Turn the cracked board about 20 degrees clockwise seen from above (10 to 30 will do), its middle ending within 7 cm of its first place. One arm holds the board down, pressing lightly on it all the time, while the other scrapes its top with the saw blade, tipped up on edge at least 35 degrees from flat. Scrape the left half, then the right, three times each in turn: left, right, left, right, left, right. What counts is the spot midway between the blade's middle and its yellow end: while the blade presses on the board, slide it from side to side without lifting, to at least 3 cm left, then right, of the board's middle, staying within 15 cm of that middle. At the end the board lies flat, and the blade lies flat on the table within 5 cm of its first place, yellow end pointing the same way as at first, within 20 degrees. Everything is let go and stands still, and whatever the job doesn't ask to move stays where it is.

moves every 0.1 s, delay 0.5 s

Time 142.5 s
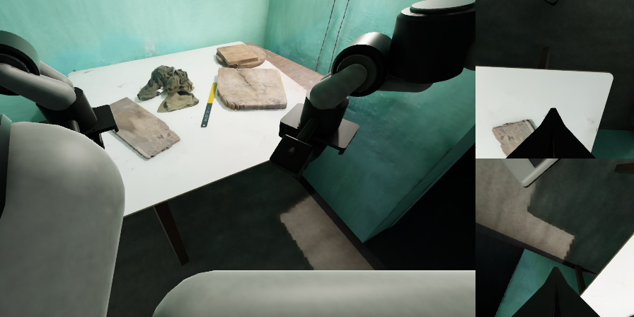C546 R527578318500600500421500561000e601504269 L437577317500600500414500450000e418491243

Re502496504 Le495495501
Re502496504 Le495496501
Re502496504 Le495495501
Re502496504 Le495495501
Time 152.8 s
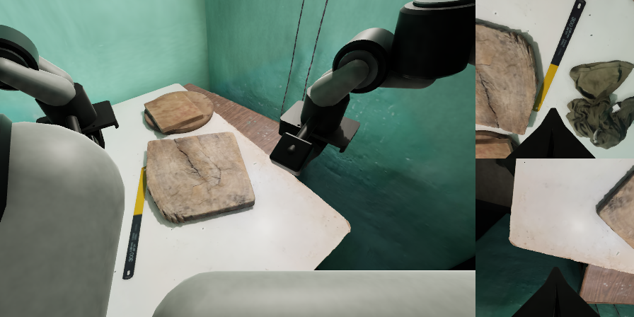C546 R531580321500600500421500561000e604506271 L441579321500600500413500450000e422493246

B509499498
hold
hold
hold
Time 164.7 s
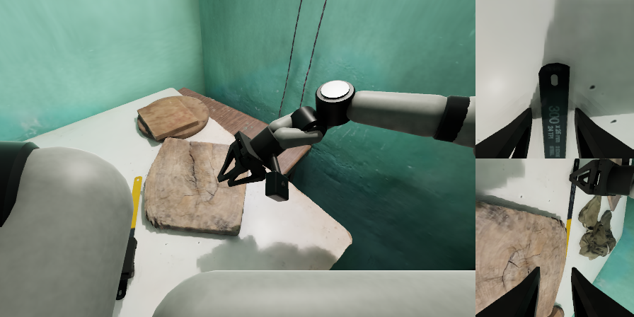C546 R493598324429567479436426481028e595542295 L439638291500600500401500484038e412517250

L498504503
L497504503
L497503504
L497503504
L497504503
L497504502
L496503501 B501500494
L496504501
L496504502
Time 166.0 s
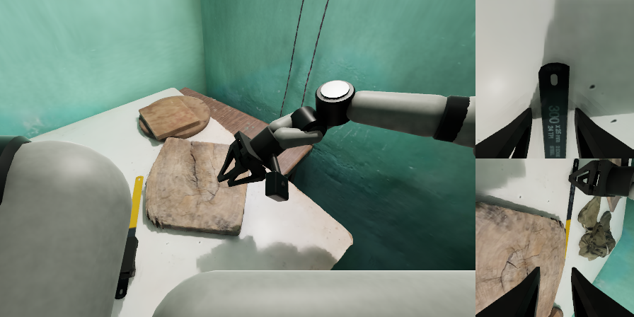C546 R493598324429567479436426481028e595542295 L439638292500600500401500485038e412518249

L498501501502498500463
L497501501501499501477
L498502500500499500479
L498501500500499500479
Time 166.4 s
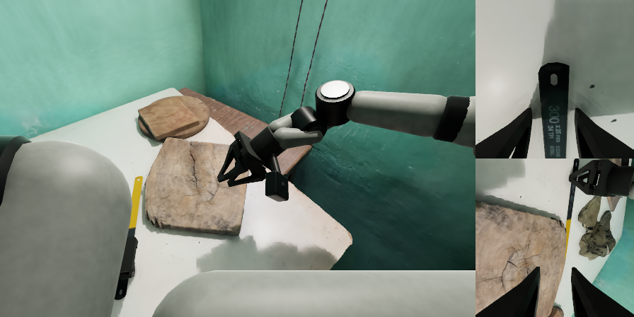C546 R493598324429567479436426481028e595542295 L439638291500600499401500485038e412518249

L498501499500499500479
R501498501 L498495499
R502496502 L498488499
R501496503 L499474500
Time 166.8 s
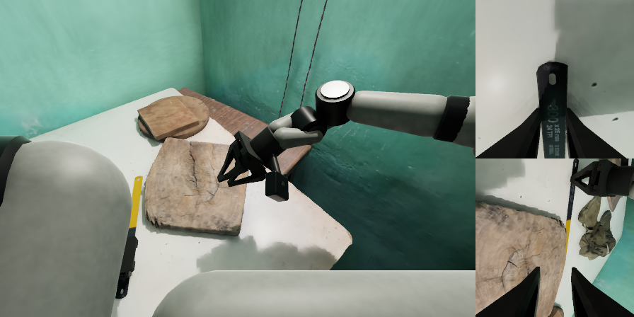C546 R493598324429567479436426481028e595542295 L439638292500600501401500484022e412517249

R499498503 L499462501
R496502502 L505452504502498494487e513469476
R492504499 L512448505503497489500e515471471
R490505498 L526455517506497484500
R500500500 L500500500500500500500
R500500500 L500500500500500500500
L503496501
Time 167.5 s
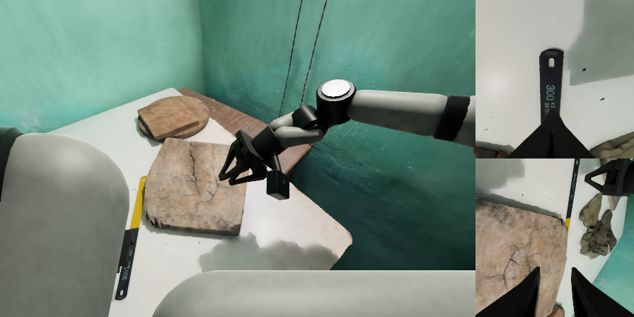C546 R493599325429567479435426481028e595542295 L440628291501600500401501484000e414510246

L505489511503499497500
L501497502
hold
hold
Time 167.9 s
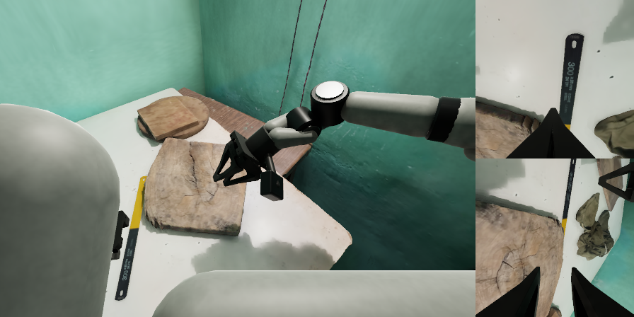C546 R491599325428566478436425481028e594543296 L443618292509600502402510482000e418504239

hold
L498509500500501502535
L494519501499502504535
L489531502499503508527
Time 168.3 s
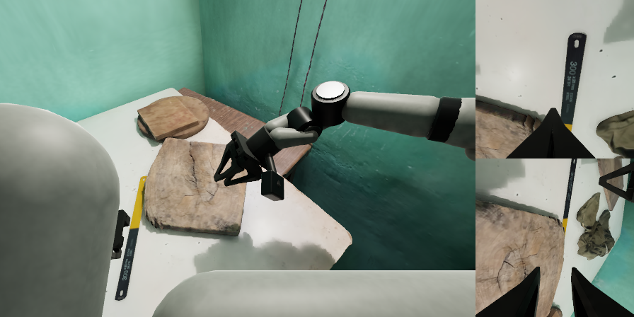C546 R491599325428567479436425481028e594543296 L444616294511599504402511482000e417504240

L488537504499504510508
L494533502499503506500
L499527502
L499519503
L499515503
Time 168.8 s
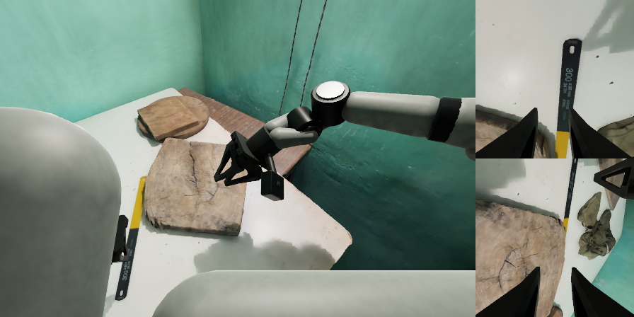C546 R491599325429567479436426481028e594543296 L442621293507600502402508484031e416507242

L498510503
L498507503
L498505503
L498504504
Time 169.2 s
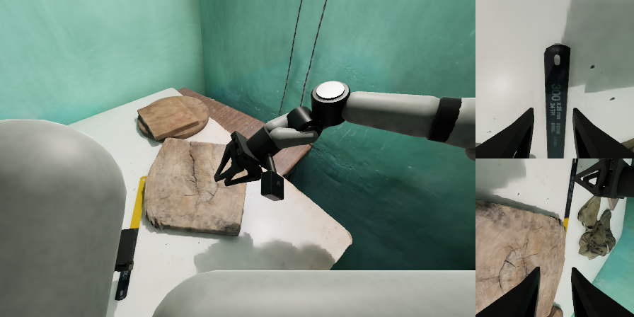C546 R491599325429567479436426481028e594543296 L440633293501600500401501487034e413516247

L497503503
L497503504
L497502504
L498501503
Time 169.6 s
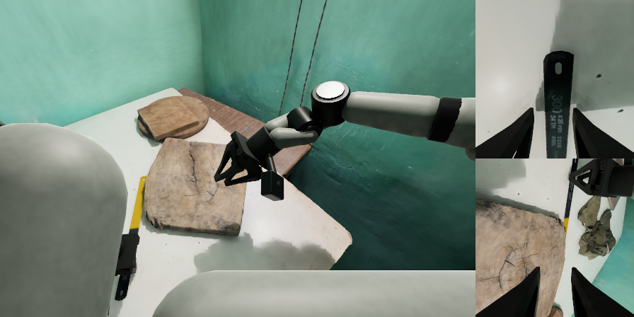C546 R491599325429567479436426481028e594543296 L440637293502600500401502487034e412519248

L497501503
L497501503
L498500502
hold
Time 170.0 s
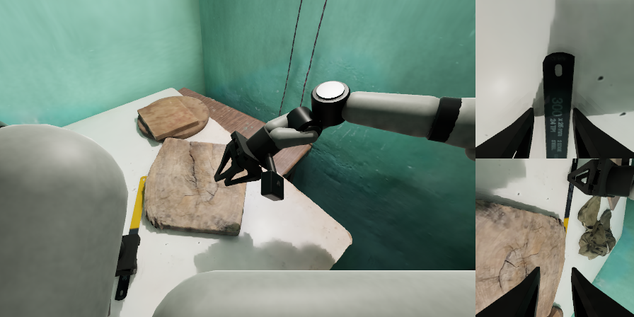C546 R491599325429567479436426481028e594543296 L440638293502600500401502487034e411520249

hold
L499500501501500500466
L499500501501499500466
L501500500500499499479
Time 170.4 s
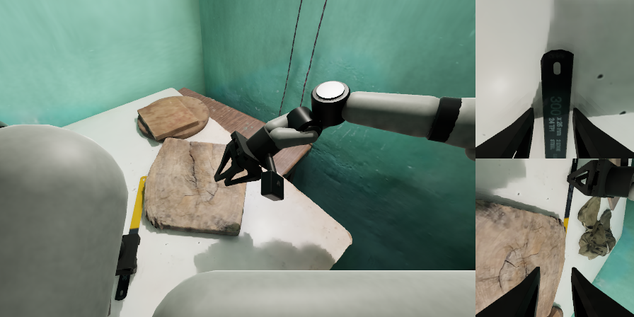C546 R491599325429567479436426481028e594543296 L440638293501600500401501487034e411520249

L501500499500500500479
L501500499500500500479
hold
hold
hold
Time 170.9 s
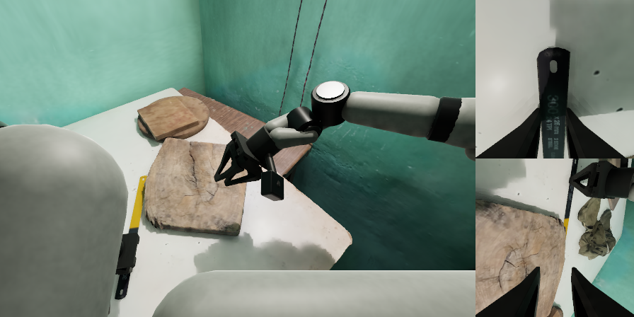C546 R491599325429567479436426481028e594543296 L439638294500600501401500487022e411520249

hold
L501498500
L501497501
L501494501
L501492500
L501491500
L500490500
L500490500
L499491499
L499494499
L499496498
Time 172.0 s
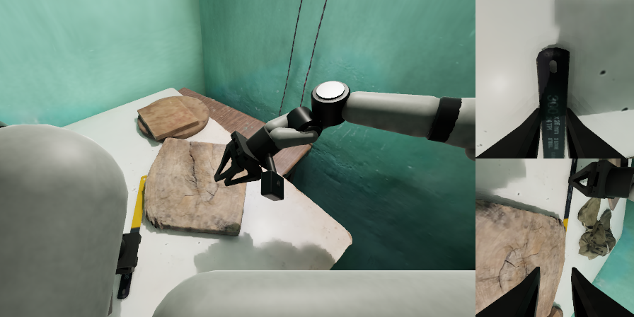C546 R491599325429567479436426481028e594543296 L440637294501600502401501486022e411519249

L500497498
L500497498
L499497498
L500497499
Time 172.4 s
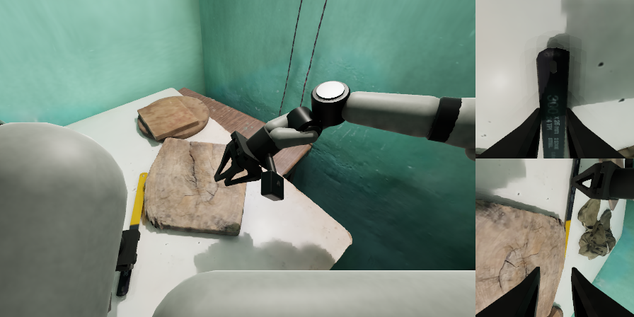C546 R491599325429567479436426481028e594543296 L440635295500600503401501486022e412518248

L500498500
hold
hold
hold
R499501499 L500494500
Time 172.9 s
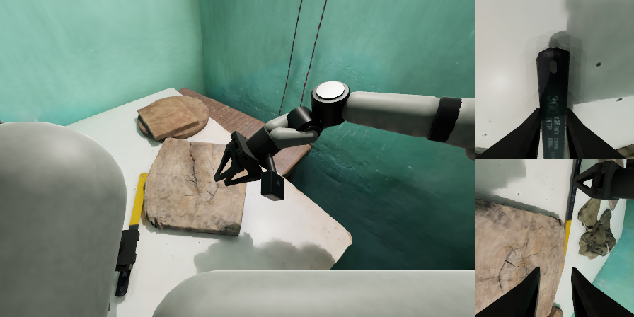C546 R491599325429567479436426481028e594543296 L440635295500600502401501487022e412517248

R498501499 L500489500
R496503498 L500481500
R495504497 L499475501
R494506496 L502467502501499497490
R495506497 L505463504502499494490
R494506497 L520463510504497487490
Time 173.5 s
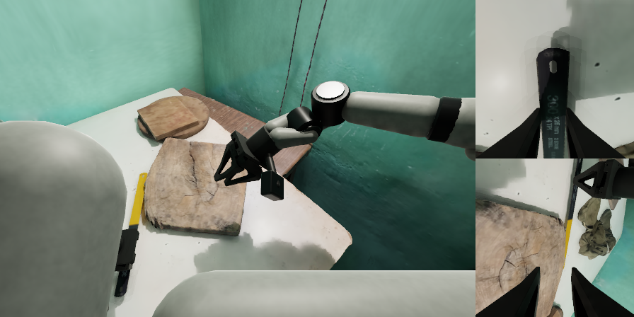C546 R491599325429567479436426481028e594543296 L440633294501600501401501487022e412516247

R494506497 L534466513505496480490e505493485
R495506496 L547479514505496477490e499506494
R496507497 L550489520506496477490
R495506497 L557495522506495476490
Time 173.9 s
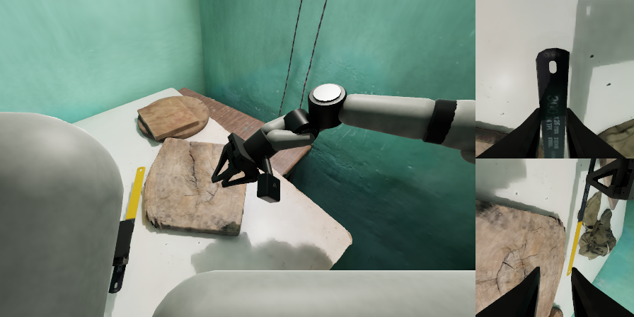C546 R489600325429567479436426481028e593544296 L442623294504600501401504486022e415510243

R494507497 L556498516504495476490
R496506497 L548500513504496480490
R497506498 L540500512504497483490
R498504498 L529499509502497487490
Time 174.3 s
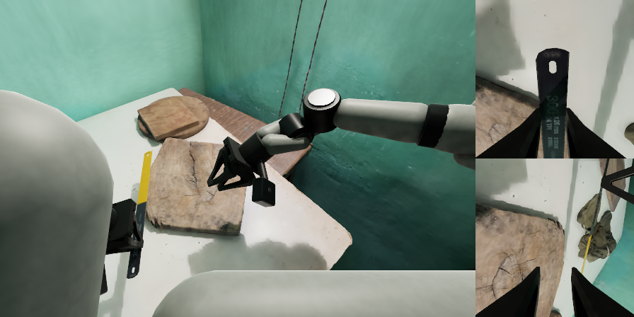C546 R487602324429567479436426481028e592546297 L455611298529595508406530482022e417507239

R498503499 L521499506501498491490
R499503499 L510500504501499496490
R499502499 L504501503
R500502499 L501501502
